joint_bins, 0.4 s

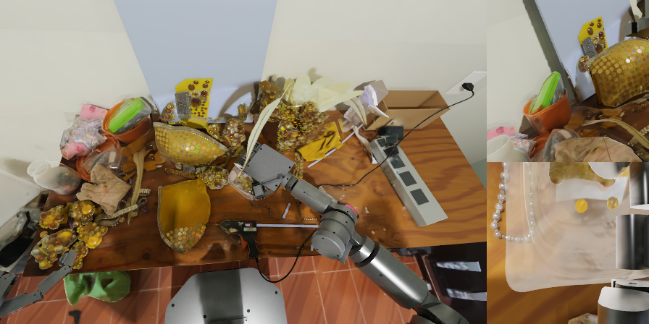R joints -79 97 -131 77 18 -10 146, 552 -97 49, 9 -1 -100, -96 -28 -8, 0, tips -61 -85 117, -60 -95 119, -32 -99 105, -6 -90 65. L joints -83 -46 -129 91 -113 -126 -12, 364 430 177, 94 0 -35, -1 -100 -2, 129, tips -62 47 147, -95 192 126, -73 218 119, -11 105 32. Camera 304 17 674, 43 -12 -90, -9 -99 9

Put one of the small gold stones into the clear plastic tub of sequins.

128 127 127 125 129 131 127 0 128 128 128 128 128 128 128 128 128 128 128 128 128 128 128 128 128 128 128 255 128 128 128 128 128 128 128 128 128 128 128 128
